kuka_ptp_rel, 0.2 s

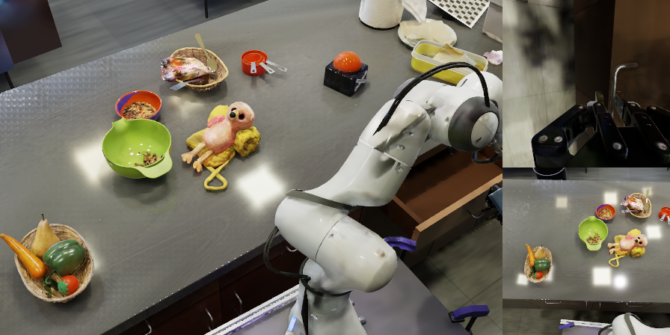R joints -74 46 -25 -101 58 124 -48, 26 -624 -100, 45 2 -89, 89 4 45, 23. Camera -443 454 1118, 58 -35 -73, -52 -85 0

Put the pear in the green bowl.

PTP_REL {A1 -0.15, A2 0.12, A3 0.00, A4 0.23, A5 -0.05, A6 -0.35, A7 0.01}
